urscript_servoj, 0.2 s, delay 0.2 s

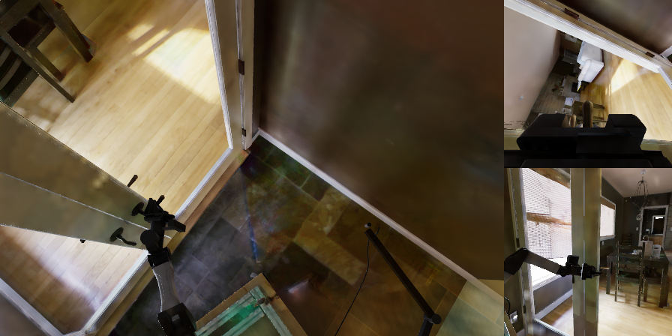R joints 45 131 100 21 25 75, 504 449 188, 93 32 -15, -3 -36 -93, 22. Camera 400 -12 1663, 25 9 -96, 35 -94 1
servoj([0.7790, 2.2951, 1.7468, 0.3739, 0.4425, 1.3052])
rq_move(181)

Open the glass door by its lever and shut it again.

servoj([0.7796, 2.2842, 1.7565, 0.3521, 0.4531, 1.2987])
rq_move(150)
